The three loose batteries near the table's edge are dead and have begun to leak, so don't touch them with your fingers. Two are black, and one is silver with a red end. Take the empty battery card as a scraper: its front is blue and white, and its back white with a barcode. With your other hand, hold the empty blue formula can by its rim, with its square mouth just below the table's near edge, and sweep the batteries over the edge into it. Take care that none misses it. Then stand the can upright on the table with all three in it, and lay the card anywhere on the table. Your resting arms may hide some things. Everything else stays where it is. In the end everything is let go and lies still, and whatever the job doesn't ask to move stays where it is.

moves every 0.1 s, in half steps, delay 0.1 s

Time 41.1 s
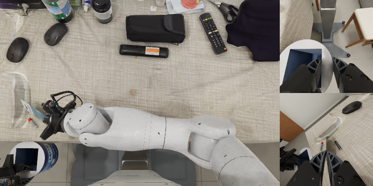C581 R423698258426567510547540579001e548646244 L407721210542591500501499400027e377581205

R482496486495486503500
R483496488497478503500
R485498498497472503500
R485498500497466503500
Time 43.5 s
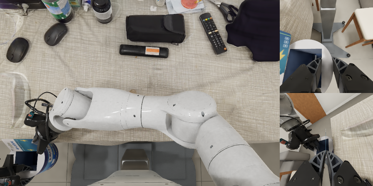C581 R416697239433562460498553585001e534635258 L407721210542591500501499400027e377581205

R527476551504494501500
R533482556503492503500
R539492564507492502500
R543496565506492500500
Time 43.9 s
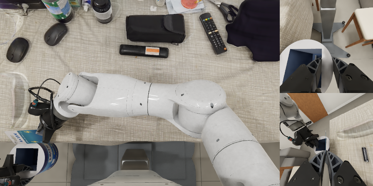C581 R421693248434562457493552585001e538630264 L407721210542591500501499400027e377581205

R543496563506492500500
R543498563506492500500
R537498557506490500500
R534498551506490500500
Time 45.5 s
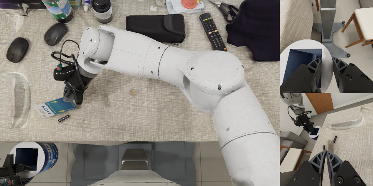C581 R441692273444566450470540587001e540616275 L407721210542591500501499400027e377581205

R503496512502496501500
R504496509
R502496510502496501500
R502496508
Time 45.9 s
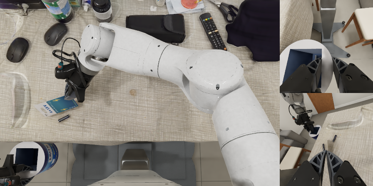C581 R442692275445567449469540586001e540615275 L407721210542591500501499400027e377581205

R500496506
R499496502
R498496500
R498496500
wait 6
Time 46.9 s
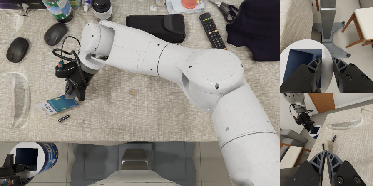C581 R442692276445567449467539586001e540615275 L407721210542591500501499400027e377581205

hold
L504500501
L508500500
L518500498
L528500495
R500506500 L542498494
R500510500 L551498491
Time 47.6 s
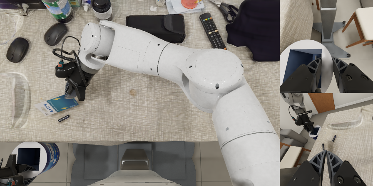C581 R442692276445567449467539586001e540615275 L409722210541591501502500400027e377582205

R501520498 L564498490
R502526491 L570498491
R506526484497498497500 L568496491
R509522477 L564496490
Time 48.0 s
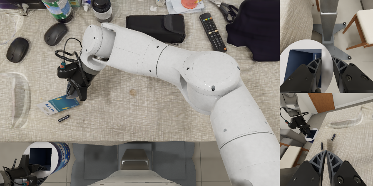C581 R442695276445567450467538586001e539616275 L419722210541591501502501400027e377583207

R513514468495506497500 L551498491
R518510458493512498500 L545496491
R521502453491516498500 L537498491
R520500449491520498500 L537498491
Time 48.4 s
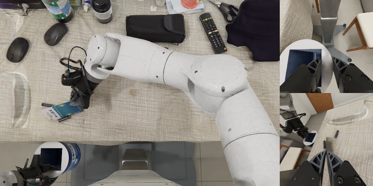C581 R445698270444567451473541587001e545619273 L429722210542591501502500400027e377585210

R520500448492520500500 L535496491
R518500448490520501500 L535496491
R514500451490520501500 L533498492
R512500451492518500500 L533498492
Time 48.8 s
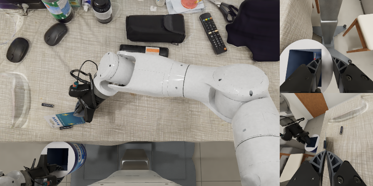C581 R448698262438565456485545588001e557624271 L434722210541591501502500400027e377587212

R511500454492514500500 L530496495
R509498454492512500500 L528496497
R507500461494510500500 L522496498
R505500462492506500500 L521496501
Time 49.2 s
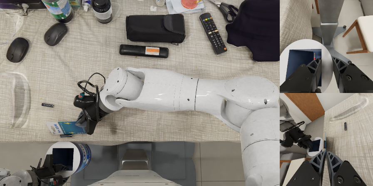C581 R450699253433563461496550587001e565629265 L439722210542591500502500400027e377589215

R504502466494504500500 L515498502
R502504468 L513498503
R500504469 L509496502
R502506468 L507496502
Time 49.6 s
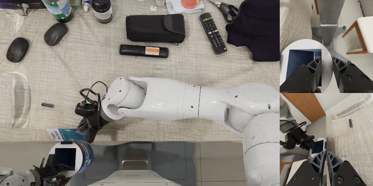C581 R451699247432562461499552586001e568631262 L441722210542591500501499400027e378590216

R502506467 L507496502
R502504468 L507498502
R501502473 L505498503
R503502479 L504498501
